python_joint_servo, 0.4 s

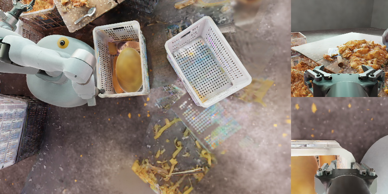R joints -66 -10 -77 118 -120 -11 -20, -94 -406 243, 3 7 -100, -35 94 6, 34. L joints 105 -79 -33 -128 -9 14 4, 416 201 438, 95 -15 -28, -15 -99 0, 102. Camera -41 -905 1438, -1 14 -99, 26 -96 -14
right.servo_j([-1.157, -0.171, -1.338, 2.067, -2.092, -0.184, -0.356])
right.gripper.move(0.034)
left.servo_j([1.827, -1.380, -0.568, -2.239, -0.165, 0.240, 0.071])
left.gripper.move(0.102)

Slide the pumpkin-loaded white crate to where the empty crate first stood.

right.servo_j([-1.148, -0.193, -1.336, 2.038, -2.098, -0.190, -0.358])
right.gripper.move(0.031)
